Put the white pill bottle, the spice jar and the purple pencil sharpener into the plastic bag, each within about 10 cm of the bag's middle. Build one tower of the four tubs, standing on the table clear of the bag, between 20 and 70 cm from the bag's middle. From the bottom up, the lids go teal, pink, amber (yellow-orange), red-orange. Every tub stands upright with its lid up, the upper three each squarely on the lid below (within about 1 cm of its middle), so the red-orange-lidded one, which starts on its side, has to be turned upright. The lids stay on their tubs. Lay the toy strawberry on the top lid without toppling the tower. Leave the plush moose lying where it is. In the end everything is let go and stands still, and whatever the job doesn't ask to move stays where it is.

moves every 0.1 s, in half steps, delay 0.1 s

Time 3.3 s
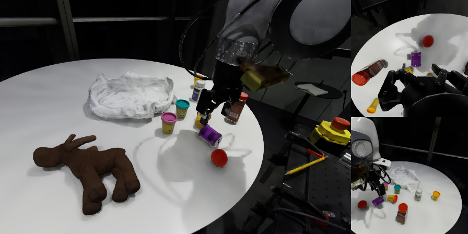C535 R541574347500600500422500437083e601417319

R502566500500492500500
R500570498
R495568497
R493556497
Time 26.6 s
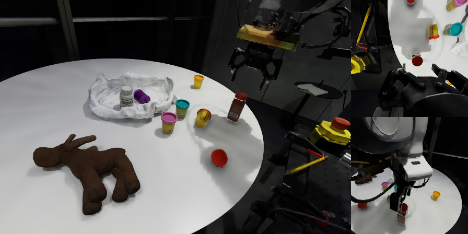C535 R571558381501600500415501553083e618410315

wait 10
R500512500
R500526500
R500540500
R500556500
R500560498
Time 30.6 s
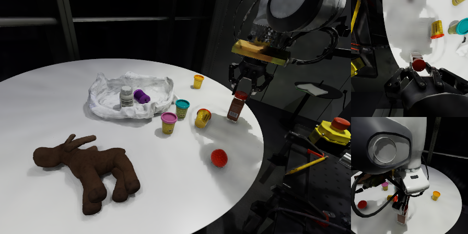C535 R570566382500600500415500552043e612413319

R403396506500464500490
R365402509500448498490
R339424510500436498490
R328444516499430496490
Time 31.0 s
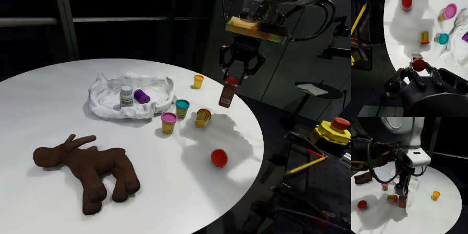C535 R553552383498600501406498533043e613412316

R325460522499428494490
R324472529499428492490
R321478533499430492490
R318478536499430492490
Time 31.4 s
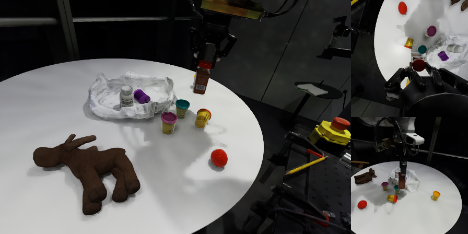C535 R527544384497600500400497497043e605416318

R316476538501428492490
R316474540501428494490
R314472541503428493490
R315472543503428493490
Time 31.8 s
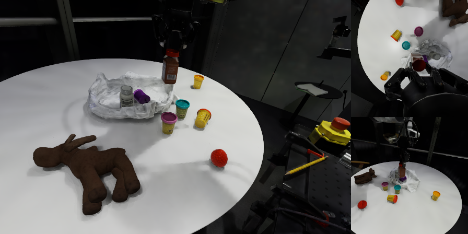C535 R500539386497600499408497462043e592425325

R315476543502428491490
R319480544503430493490
R367492539505450493490
R383514540505458495490
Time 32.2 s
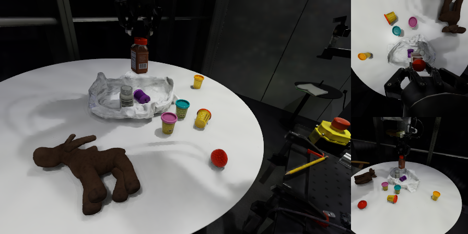C535 R476536388498600497426497433043e579439331

R399534537505460495490
R422562531505470495490
R442588527505482495490
R467604520507492495490
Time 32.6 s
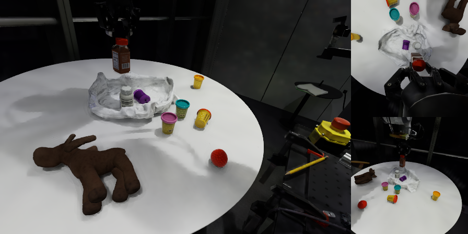C535 R464542391498600497437496423043e570455335

R484608515507496495490
R492602514507496497490
R492596514508496499490
R494576513508498499490
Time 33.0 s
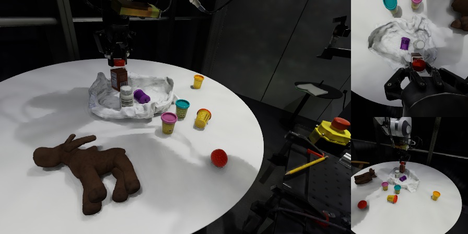C535 R463558391500600496437496422043e566465336

R494560513510498498490
R495534515510498498490
R495512515510498498490
R495498515510498498490
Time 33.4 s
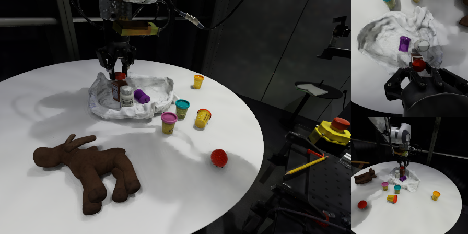C535 R463567390499600496438496422043e565470337

R495500515510498498490
R496500513510498498490
R496500513508498499490
R496500511508498499490
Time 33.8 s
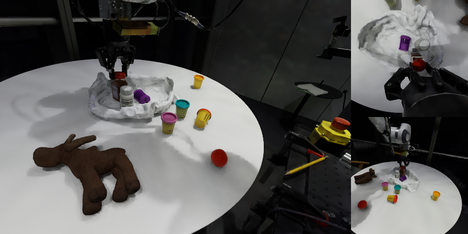C535 R463567391499600497438498421043e565470337

R497500507
R499500504
hold
hold
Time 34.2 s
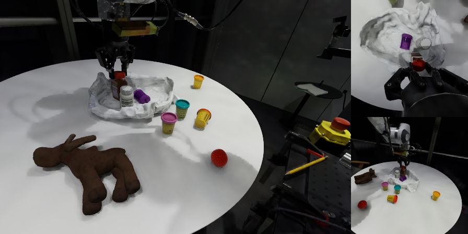C535 R462567392500600500439500421043e565471336

hold
hold
hold
hold
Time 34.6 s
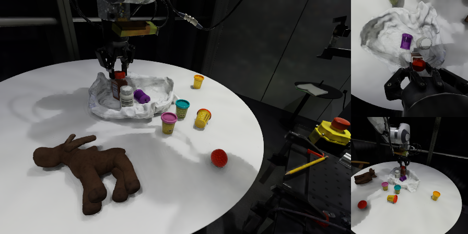C535 R462567392500600500439500421043e565471336

hold
R500500500498502500539
R500500500498502500539
R500500500498500500540
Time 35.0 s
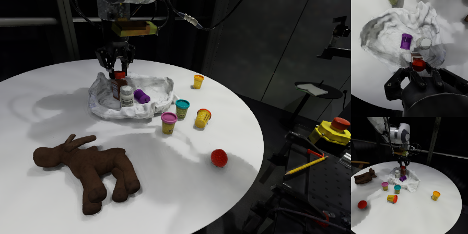C535 R462567392500600500438500421050e565471336

R502502498498500498532
R504504497498500498524
R503506495498500498516
R503506495498500498508
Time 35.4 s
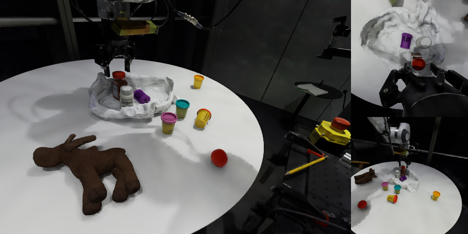C535 R462567393500600501438500421082e565471336

R503504495
R502502498
R502498498
hold
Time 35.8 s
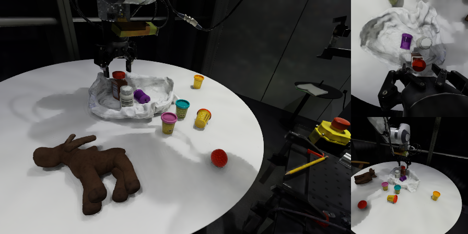C535 R462567393500600500438500421082e565471336

hold
hold
hold
R502484498
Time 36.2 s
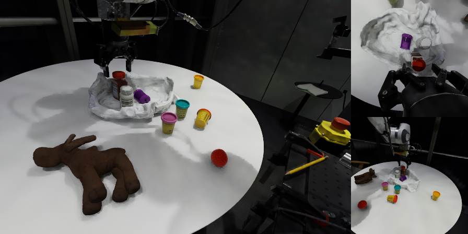C535 R462567392500600500438500421082e565471336

R502466498
R519440494
R539416489
R583418474500506498500
R625430461500512498500
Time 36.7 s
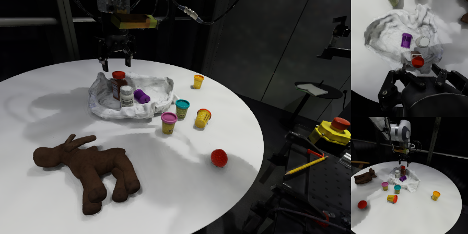C535 R463559393499600500438500422082e567464336

R663464447500516498500
R695496435498518498500
R727540417495518493500
R754584400492516489500
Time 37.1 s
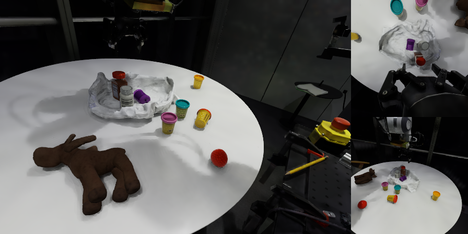C535 R472549394495600503433499426082e574447334

R763610392492516487500
R764618390492516487500
R734602402492518491500
R687570424498518498500
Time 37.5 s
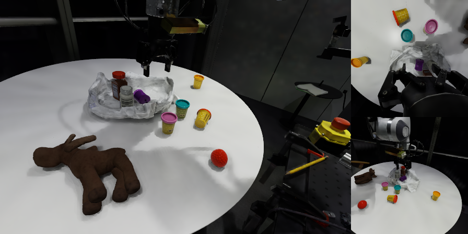C535 R505566383502600499428501431082e585433331

R625534450501516504500
R582516469503512506500
R549500479503508506500
R530492486503506506500
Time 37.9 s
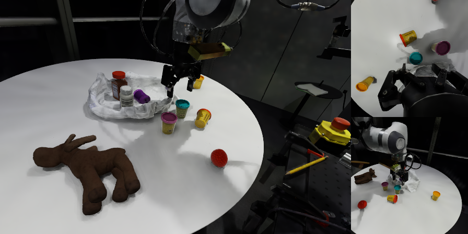C535 R518572377503600498425501434082e589429330

R521488492503506506500
R519486494503506506500
R517486495503506506500
R519488494503504504500
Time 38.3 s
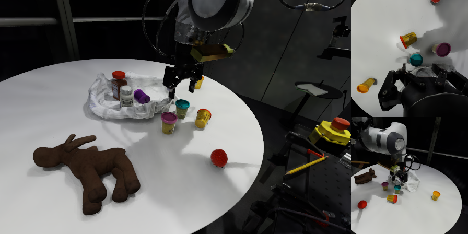C535 R519572377501600499424500435082e590428329

R521490492
R517494491
R510498490
R503502493
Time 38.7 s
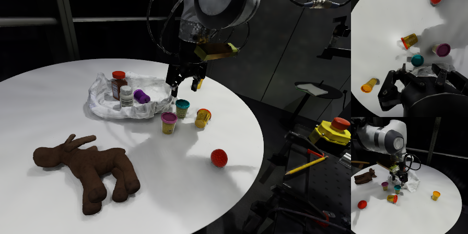C535 R521570377500600499423500436082e591426328

R499504496
R496504501
R496504503
R497504505
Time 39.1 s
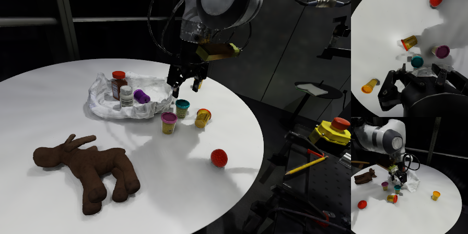C535 R522570376501600500423500436082e591426327

R497504505
R496504503
R496504503
R496504503
R494504503
R496504503
R496504503
R496504503
R496502503
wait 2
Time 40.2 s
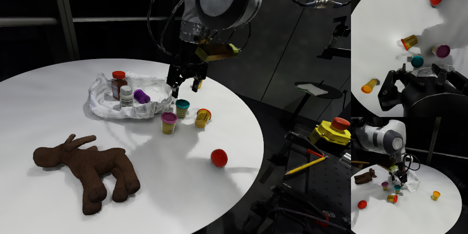C535 R521571376501600500423500436082e591426328

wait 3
R500516498
R498532498
R498548498
R494560501
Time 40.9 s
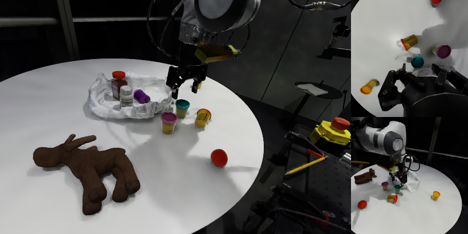C535 R521574376501600499423500436082e590428329

R494558501
R494552503
R494534503
R493518505
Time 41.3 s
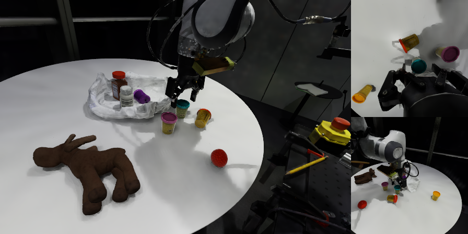C535 R521582376501600498423500436082e587431331

R493504505
R495498505
R496498503
hold
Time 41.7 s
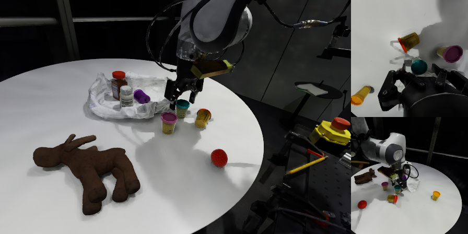C535 R521582376501600499423500436082e586433332

R500500502502500502460
R500500502502500502460
R502500502502500502460
R504500499502500500460
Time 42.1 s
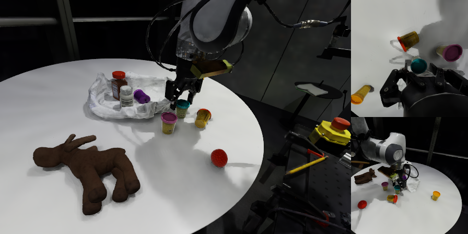C535 R520582377500600499423500436062e586433332

R506502497500500500460
R506500497500500500460
R506502497500500500460
R506502497500500500460
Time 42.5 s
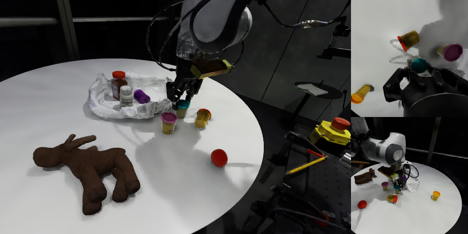C535 R520582377500600500423500436051e586432331

R506502497500500500460
R506500497
R506500497
R506500497
R506500497
R506484497
R506466497
R506428497
R506390497
R516368507
